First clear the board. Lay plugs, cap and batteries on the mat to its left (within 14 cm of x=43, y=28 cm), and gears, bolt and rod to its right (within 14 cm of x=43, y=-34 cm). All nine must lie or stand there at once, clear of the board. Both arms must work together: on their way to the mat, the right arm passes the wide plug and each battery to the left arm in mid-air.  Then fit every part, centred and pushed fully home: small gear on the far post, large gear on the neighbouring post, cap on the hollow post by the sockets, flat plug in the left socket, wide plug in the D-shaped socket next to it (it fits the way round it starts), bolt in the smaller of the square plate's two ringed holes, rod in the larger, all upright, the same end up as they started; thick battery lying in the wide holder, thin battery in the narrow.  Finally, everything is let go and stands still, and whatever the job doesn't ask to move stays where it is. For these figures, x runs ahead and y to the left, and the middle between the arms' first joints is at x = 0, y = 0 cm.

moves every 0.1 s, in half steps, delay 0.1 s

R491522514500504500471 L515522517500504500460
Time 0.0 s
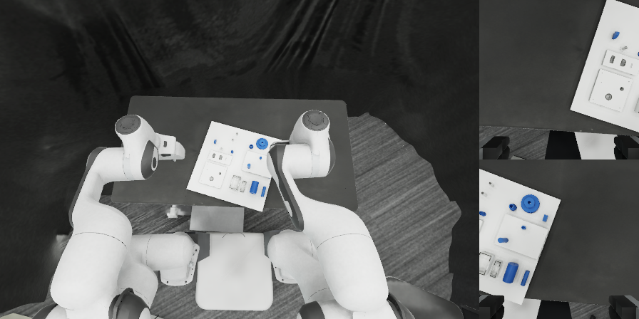C572 R547717324502600501600498506078e551633209 L420720320500600497600500502078e426632208

R481544527500508500471 L531542533500506500460
R466584551500512500486 L556578562500510500463
R458602562500514502507 L565592576502514500484
R455608568500516502500 L571598583502514498505
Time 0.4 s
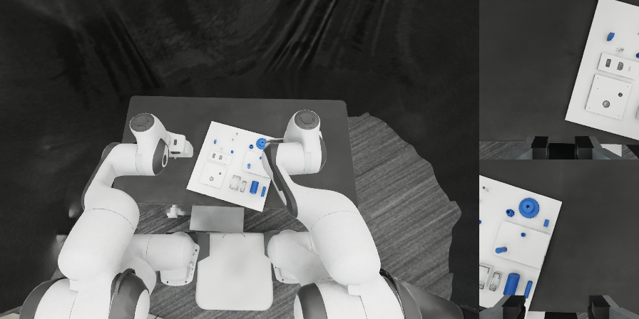C572 R542729330502600501600498500049e550630221 L428731327499600498600501496022e425629221

R457604570500518502500 L569594579500514498500
R457600568500516500500 L567590579500514500500
R457604568500516500500 L569592581502514500500
R458602566500516500500 L567594581502514500500
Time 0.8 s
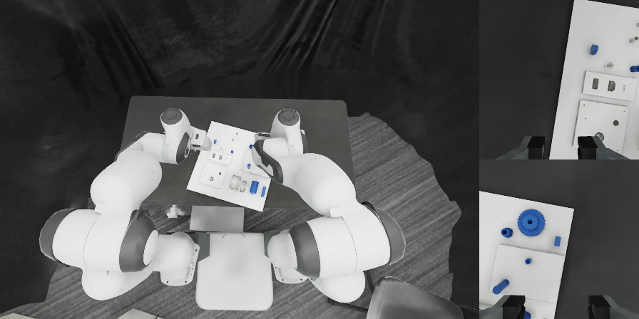C572 R533751343501600500599499487047e547628251 L442750343500600499599500485024e428628251

R460600567500516500500 L565594578502514500500
R464588559500514500500 L557582572500512500500
R468578553502512500500 L554574564500510500500
R476560541502510500500 L542558550500508500500
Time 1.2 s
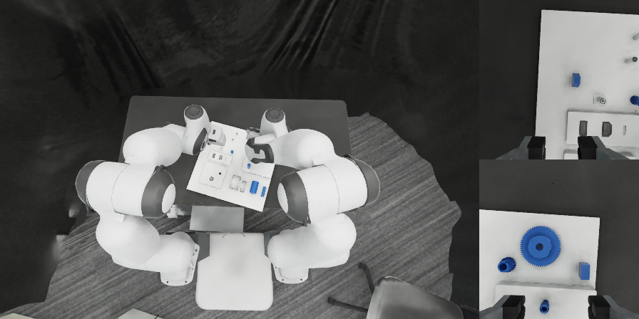C572 R526769354500600499597500477047e545635276 L454767356500600499597500476024e432636276

R481550533500508500500 L534548541502508500500
R487534524 L523532527
R489522518500504500500 L513522521
R498510508 L504510510
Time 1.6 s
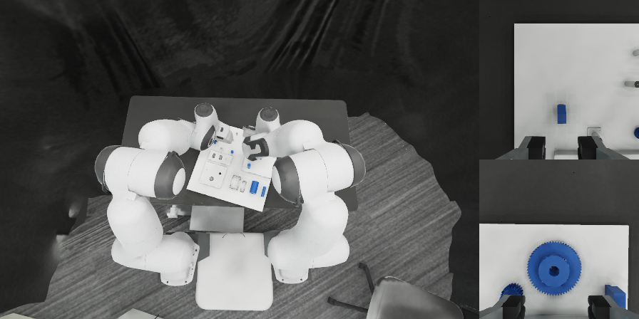C572 R522779361500600499596500472047e543642288 L462778365500600500596500471024e435644288

R500504504 L502504504
hold
hold
hold
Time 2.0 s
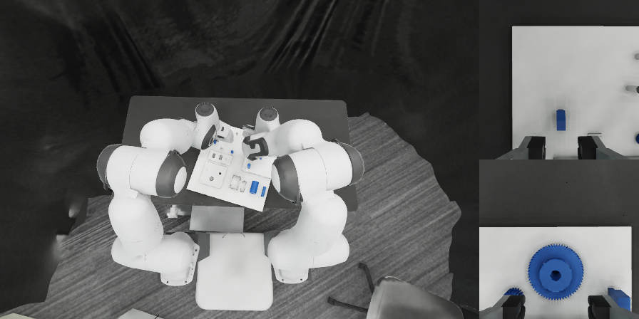C572 R521780361500600500596500471047e542643289 L462778366500600500596500471024e435645289

hold
hold
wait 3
R504512510 L502518504
R505526520500498500500 L504534506
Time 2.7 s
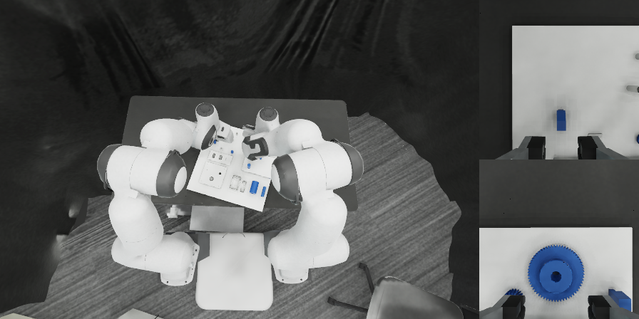C572 R521780362500600500596500471047e542643290 L462779366500600500596500471024e436646290

R505540518 L504546506
R502542508 L502544504
R500530500 L500526504
R500518500 L500518502
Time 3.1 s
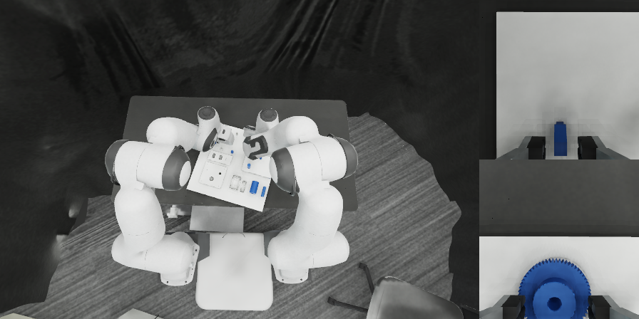C572 R522788364500600500596500472047e542648295 L462787366500600500596500471024e437650294

R500506502 L500506502
hold
R500498500500500500474 L500498502500498500476
R500500498500500500474 L500498500500498500476
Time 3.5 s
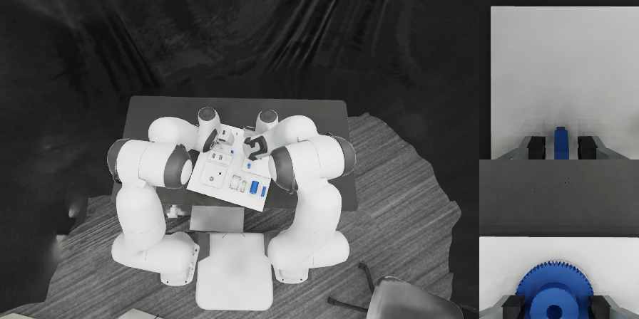C572 R522790364500600500596500472041e542649296 L462789367500600500596500471017e437652295

R500500498500500500486 L500498500500500500490
R500496496500500500489 L500500498500500500491
R500472496500500500489 L496472498500500500491
R502444498500500500489 L492446498500500500491
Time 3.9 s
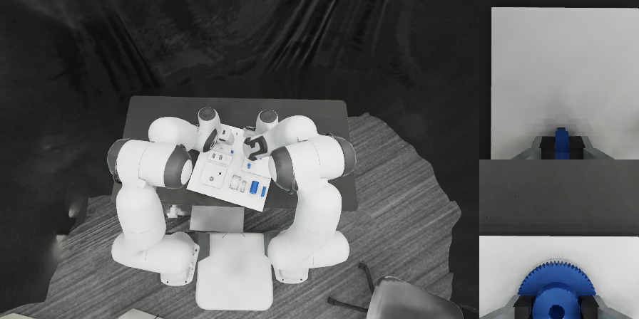C572 R522789364500600500596500472033e542648295 L463788367500600500596500472009e437651295

R529434485 L456440496
R553444476 L420460493
R593476461 L386492492
R610492454 L380500492
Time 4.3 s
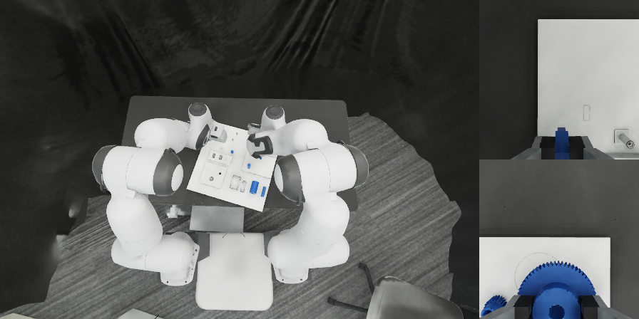C572 R530778362501600500596499471033e545641287 L451779366499600500596501472009e432645289

R612502454 L410514493
R604500458 L436528494
R567520472 L478548499
R543542482 L496558502
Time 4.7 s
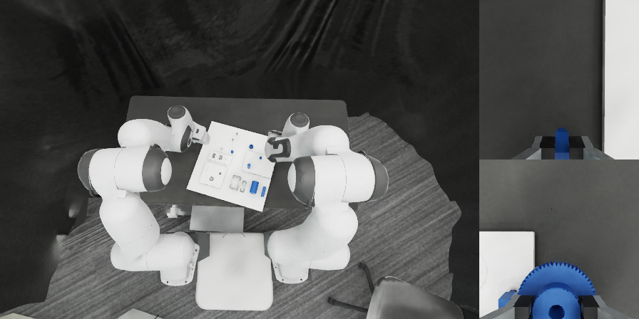C572 R552778353500600500596500471033e552639283 L433783364500600500596500472009e425645290

R512558494 L504544504
R504558500 L502528504
R500536504 L498506504
R498522502
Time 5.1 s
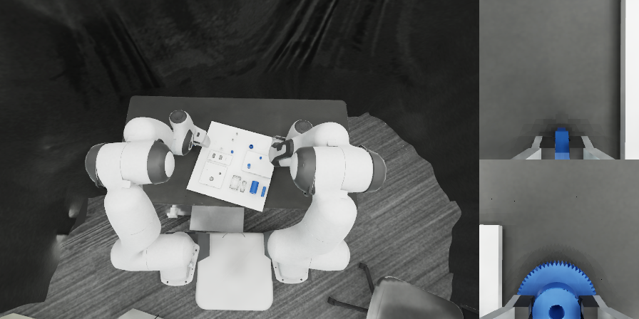C572 R556788352500600500596500472033e555643290 L433790364500600500596500471009e425650295

R500506500
hold
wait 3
R500500500500500500514 L500502500500500500514
R500500500500500500512 L500500500500500500512
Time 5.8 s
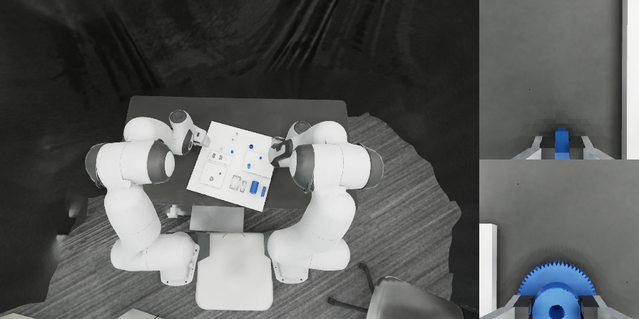C572 R556791352500600500596500472033e555645292 L433791365500600500596500471009e425650295

R500474500500500500511 L500476500500500500512
R500448500 L502452500
R474434501 L512438494500518500500
R448444502 L524446489498534500500
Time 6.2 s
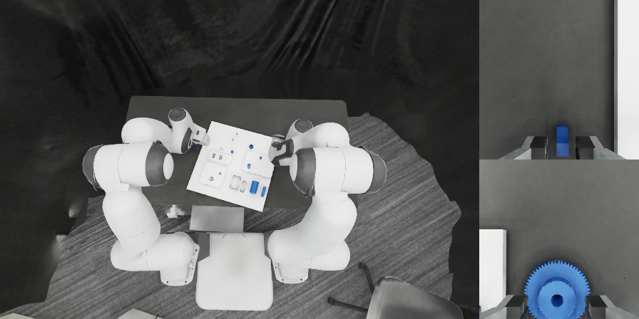C572 R556786352500600500596500472042e554642289 L433787366500600501596500471021e425648293

R404478508498500500490 L536470487498552500508
R383496514500500500490 L542482492498562500508
R377502519500500500495 L542486492500558500506
R385502520500502500507 L536486491500550500500
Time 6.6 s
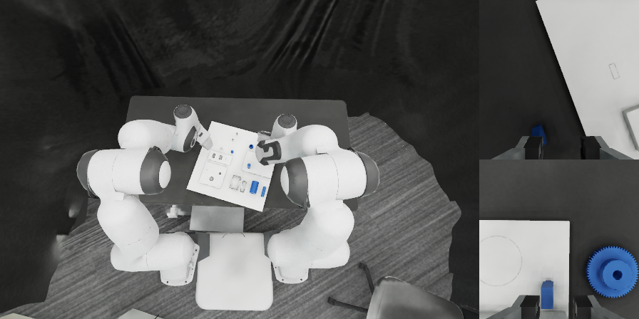C572 R535779355500600501596500472029e547639284 L442779364500600500576501435028e425643287

R405500519 L526488491500540500500
R413500515 L520492493498532500500
R432502511 L512494494498522500500
R444502510 L508494496498514500500
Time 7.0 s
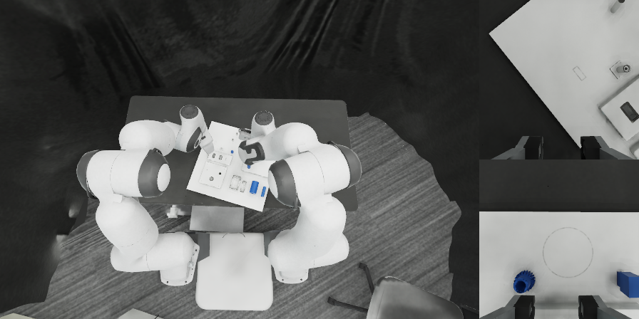C572 R515779358500600501596500471032e540641286 L447777363500600500555501417028e426642286

R464502507 L502496498500506500500
R476500505
R492500502
hold
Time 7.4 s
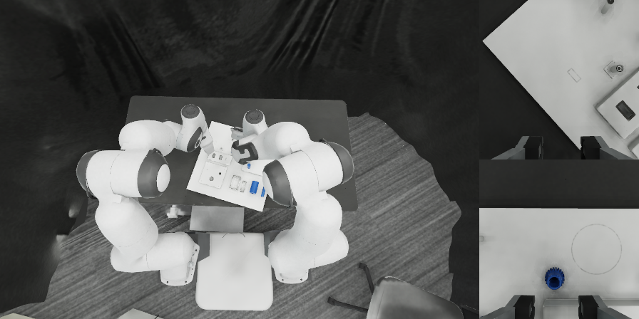C572 R508779359500600501596500471032e537643287 L448776363500600500552500415028e426642286

hold
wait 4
R498520504
R498538508
R500548508
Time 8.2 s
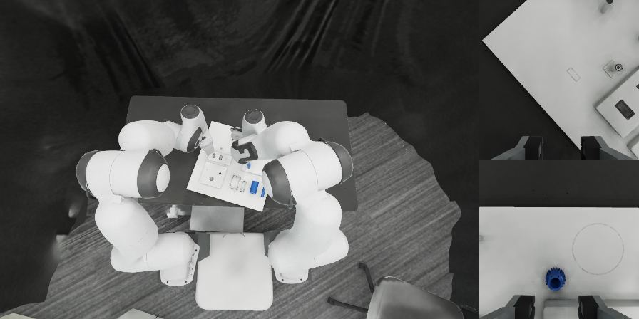C572 R508781359500600500596500471032e536644289 L448776363500600500552500415028e426642286

R502544506
R500526502
R498518502
R500508500
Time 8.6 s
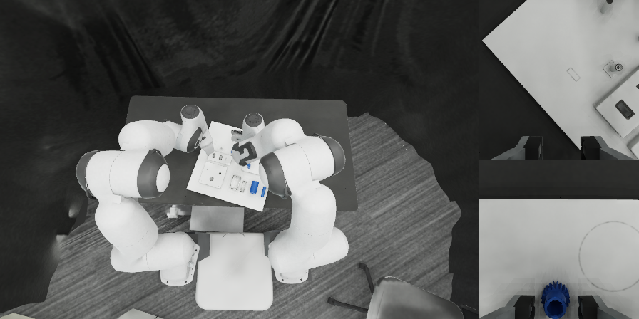C572 R508789360500600500596500471032e535649294 L448776363500600500552500415028e426642286

hold
R500500500500500500468
R500498500500500500468
R500498500500500500484
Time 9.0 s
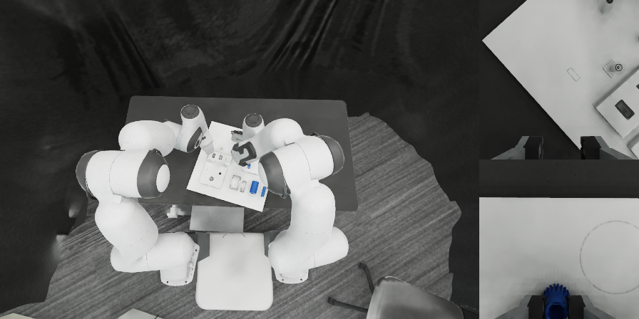C572 R508790360500600500596500471016e535649295 L448776363500600500552500415028e426642286

R500500500500500500486
R500474500500500500486
R502446500500500500486
R530434505
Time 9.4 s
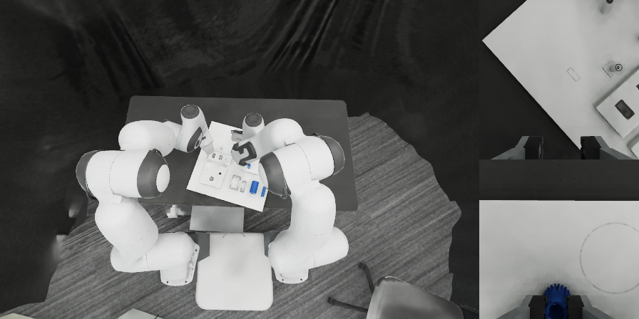C572 R508787361500600500596500471015e536648294 L448776363500600500552500415028e426642286

R556444510
R597480524
R615496530
R623502533
